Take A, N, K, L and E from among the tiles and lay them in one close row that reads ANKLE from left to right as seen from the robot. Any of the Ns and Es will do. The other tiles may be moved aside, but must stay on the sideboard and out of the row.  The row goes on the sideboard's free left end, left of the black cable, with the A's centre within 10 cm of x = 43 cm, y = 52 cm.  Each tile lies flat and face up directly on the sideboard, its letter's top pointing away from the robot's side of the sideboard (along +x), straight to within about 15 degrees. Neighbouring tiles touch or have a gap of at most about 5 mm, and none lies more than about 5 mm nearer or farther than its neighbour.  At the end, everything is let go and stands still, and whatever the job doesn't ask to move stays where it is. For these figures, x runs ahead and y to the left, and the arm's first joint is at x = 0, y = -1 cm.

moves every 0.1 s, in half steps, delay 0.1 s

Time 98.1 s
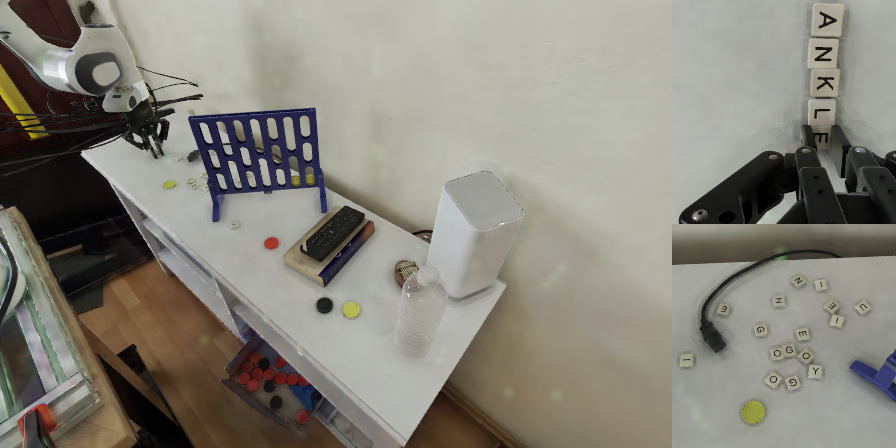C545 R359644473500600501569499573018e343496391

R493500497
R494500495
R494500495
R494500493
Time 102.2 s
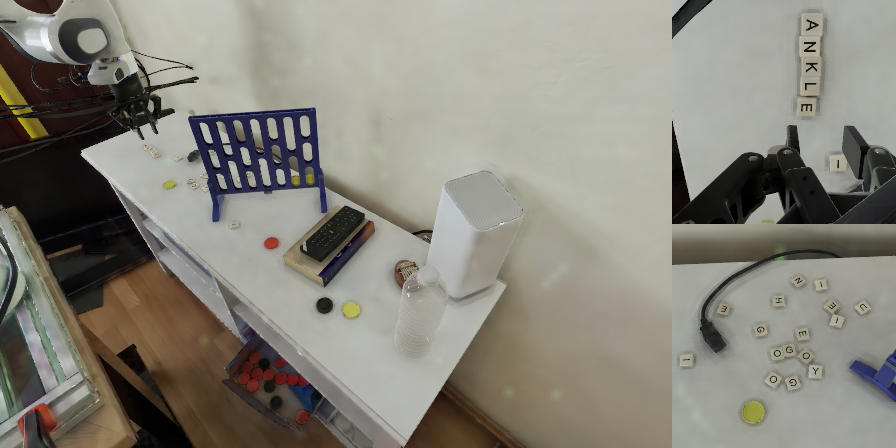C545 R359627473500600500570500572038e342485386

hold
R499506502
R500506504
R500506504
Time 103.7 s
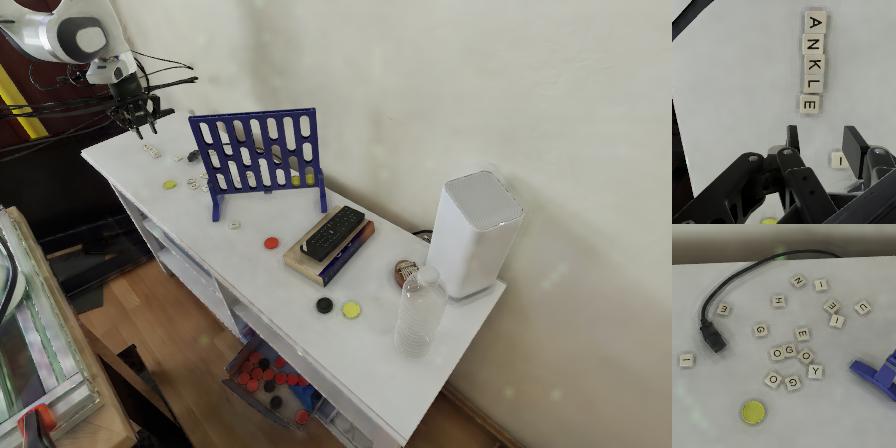C545 R359627472500600499570500572038e342485385

hold
hold
hold
hold
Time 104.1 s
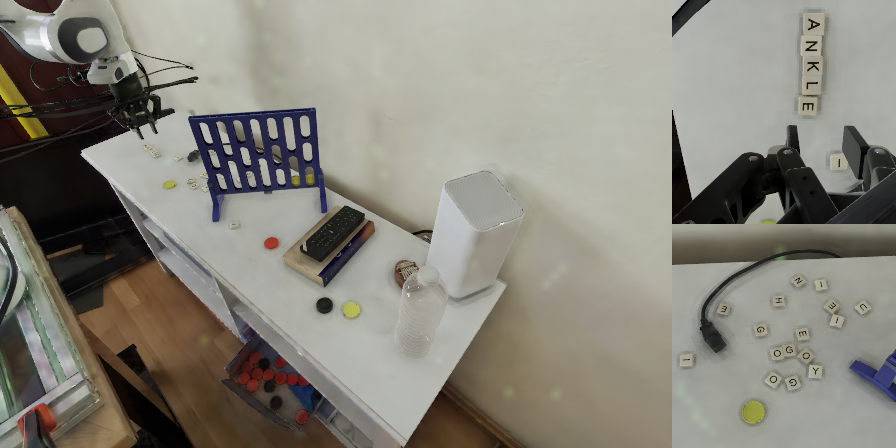C545 R359627473500600499570500572038e342485386

done
